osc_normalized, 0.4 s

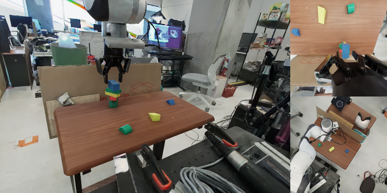R 691 110 118, 2 0 -100, -7 100 0, 60. Camera 114 315 319, 77 -50 -40, -50 -86 9

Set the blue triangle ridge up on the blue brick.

[-0.136, -0.556, -0.008, 0.000, 0.003, -0.074, -0.36]
